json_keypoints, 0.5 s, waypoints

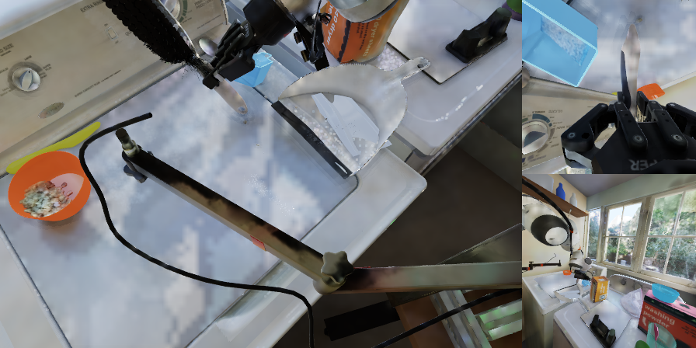R 530 -483 96, 76 5 -64, 16 95 26, 23. Camera 566 -62 533, -13 -44 -89, -96 28 0
{"arm": {"points": [438.4, -489.2, 173.0, 526.6, -503.6, 90.0, 533.4, -462.4, 101.4]}}

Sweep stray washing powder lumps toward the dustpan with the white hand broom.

{"arm": {"points": [437.6, -489.8, 166.1, 527.6, -493.4, 86.2, 530.7, -474.4, 91.4]}}
